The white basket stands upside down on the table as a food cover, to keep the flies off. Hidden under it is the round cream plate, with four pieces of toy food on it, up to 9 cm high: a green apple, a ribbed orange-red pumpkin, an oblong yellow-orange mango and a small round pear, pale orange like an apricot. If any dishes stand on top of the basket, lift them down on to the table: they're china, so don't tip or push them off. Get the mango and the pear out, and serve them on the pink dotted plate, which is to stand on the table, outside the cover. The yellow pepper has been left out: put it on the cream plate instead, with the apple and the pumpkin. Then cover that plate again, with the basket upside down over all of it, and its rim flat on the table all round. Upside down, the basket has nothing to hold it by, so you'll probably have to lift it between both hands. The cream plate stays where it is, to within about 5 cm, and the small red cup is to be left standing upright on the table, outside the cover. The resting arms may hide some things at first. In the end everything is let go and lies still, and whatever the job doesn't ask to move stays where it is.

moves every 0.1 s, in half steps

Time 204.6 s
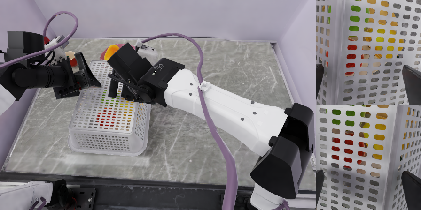C561 R474629329465574558591541503087 L440626333531575558591459505087

R382472504521492563500 L580560470502536458500
R384474504519490563500 L583558471504532458500
R380456505522490565500 L581540480506530458500
R378442505522490565500 L579528482506528458500
R386434508521490561500 L573512486506526460500
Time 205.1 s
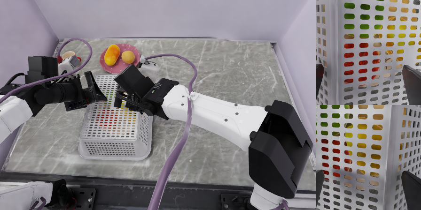C561 R475643330466573560591541502087 L440642332533576557591459502087

R394434508519492557500 L569508488506524462500
R408446505515492547500 L563510483500520466500
R422460502510494539500 L557512477496518470500
R452472507507498526500 L539508480495512478500
R481492511505504514500 L519510483495506486500
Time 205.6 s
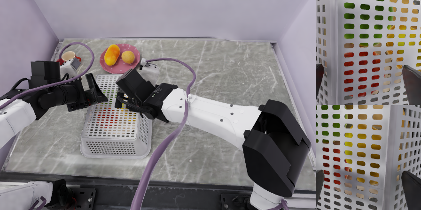C561 R474646332466570562591542502087 L440645333533574559591459501087

R503496510502504508500 L501512484493504488500
R525502511502506504500 L483512485493502490500
R522502507500504504500 L485512483493504490500
R516498503 L491512482494504492500
R512486503 L501514480494504494500
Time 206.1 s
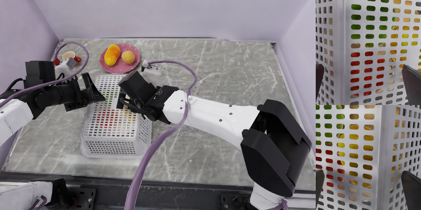C561 R475648332466570563590543502087 L438644334535572560590457500086

R512486501 L505514480492504496500
R512486501 L503516480492504496500
R512486501 L503516480492502496500
R510486501 L503514482492502496500
R508486502 L501514484492500498500
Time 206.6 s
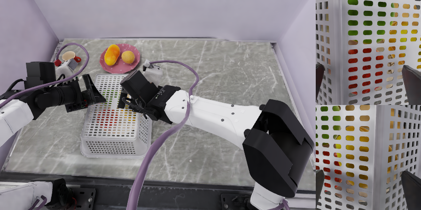C561 R476648333466570563590543501087 L439645333537573558590455499086

R502486500 L499510488
R500490498 L498506494
R500496496 L498502498
hold
hold
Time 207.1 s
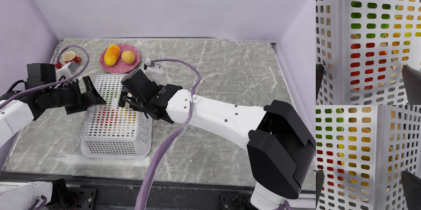C561 R477646333465569563590544501087 L439646331537574556589455501086

hold
hold
hold
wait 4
R500482500 L496478502
R504464500 L494456502
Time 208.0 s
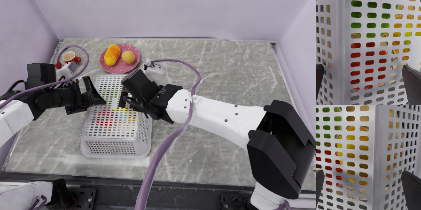C561 R477647332466570563590543500087 L438646331537575556589455501086

R514436497 L480420501502500504500
R520402497502498502500 L466388502504502508500
R543392486506488498500 L441380489505504520500
R569400472508480492500 L424386474502506530500
R603424450507468480500 L430418464498508530500
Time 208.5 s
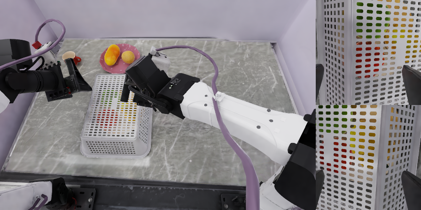C561 R483630329463568563589544505087 L430626334531574559592462500086

R623448433504460472500 L440446461494508528500
R622476429502458466500 L464478464491506521500
R611488434500458466500 L480494471493504514500
R581500449498466470500 L489498483497502510500
R560512461497472474500 L491496490498502508500
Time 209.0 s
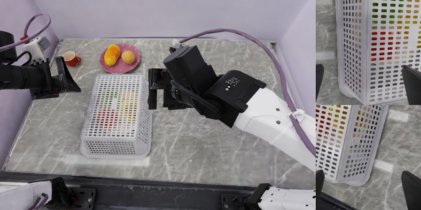C561 R503618318459570559591534524087 L425622330526579556595469499086

R537522476495480480500 L492494494502500506500
R521528487495486484500 L494492496502500506500
R512526495495490488500 L494490500
R506520500498494492500 L496490500
R506518502498496492500 L498490500
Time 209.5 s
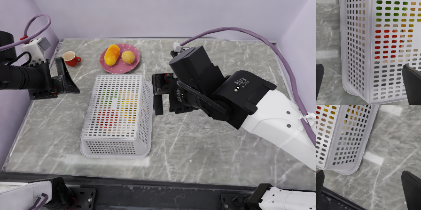C561 R506619315459573555591529530087 L424622329524580555596472499086

R504516504498498494500 L500492500
R504516504498498494500 L500496500
R502514504
R500514502
R498512502
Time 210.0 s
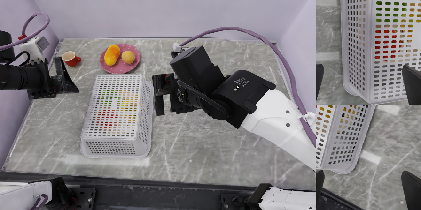C561 R507620316460574554591527531087 L424621329524579557596472498086

R498510502
R498504500
hold
hold
hold
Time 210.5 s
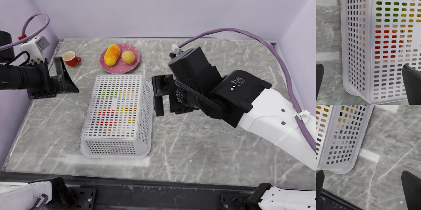C561 R507622316460575554591527530087 L424621329524579557596472498086

hold
hold
hold
hold
hold
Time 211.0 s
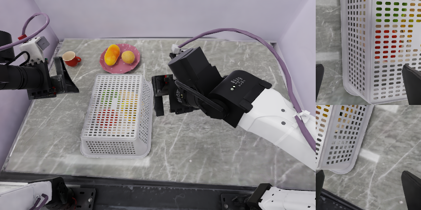C561 R507622316460575554591527530087 L424621329524579557596472498086

hold
hold
hold
hold
hold
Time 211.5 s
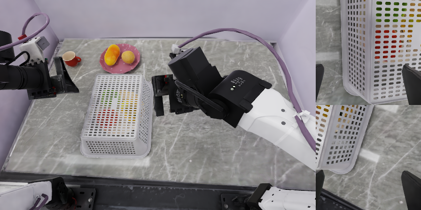C561 R507622316460575554591527530087 L424621329524579557596472498086

done
